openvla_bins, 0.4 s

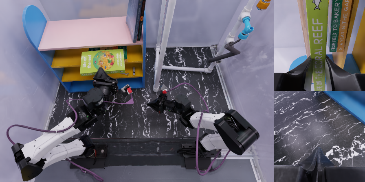R 69 72 934, -89 -26 37, 45 -65 62, 0. L -156 -87 754, 15 -84 52, 0 52 85, 22. Camera 963, -3 -51 -86

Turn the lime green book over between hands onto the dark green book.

128 128 128 128 128 128 0 128 97 150 127 128 128 0
